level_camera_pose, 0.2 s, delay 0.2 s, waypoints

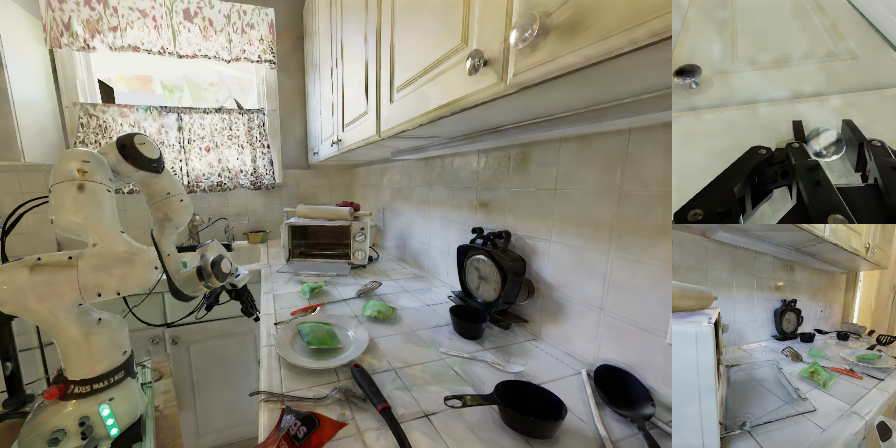R -317 506 982, 38 90 23, -25 -14 96, 32. Camera 368, 0 15 99, 100 2 0
R421627495538590523475486596032

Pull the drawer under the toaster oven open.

R398627490538590522475487596001
